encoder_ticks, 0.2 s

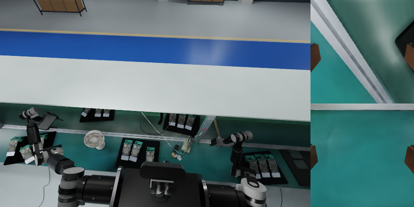R joints 132 -65 -87 -114 37 143 15, 397 -471 102, 20 2 -98, -1 -100 -2, 74. L joints -121 -35 78 -65 -57 99 -36, 490 936 128, 33 -16 -93, 80 -47 36, 74. Camera -65 22 1195, 63 4 -78, 7 -100 1
3554,1314,1055,748,2466,3675,2222,74,673,1651,2940,1309,1403,3177,1642,74

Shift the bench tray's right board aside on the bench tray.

3554,1314,1055,748,2466,3675,2222,74,796,1738,2985,1198,1308,3101,1656,74
